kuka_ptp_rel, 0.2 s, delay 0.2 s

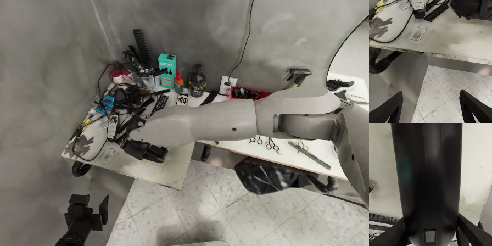R joints -70 -11 102 85 79 53 32, 501 205 69, 16 22 -96, -87 48 -3, 49. L joints -46 8 18 -127 5 22 18, 331 340 71, 86 -8 -51, -14 -99 -7, 64. Torso joints -39. Base. Head -5 56. Camera 166 55 726, 56 -5 -83, -9 -100 0

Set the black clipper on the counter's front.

R: PTP_REL {A1 2.37, A2 -1.97, A3 -1.61, A4 3.13, A5 -8.93, A6 -9.12, A7 11.88}
R: GRIP(33.0)
L: GRIP(64.0)
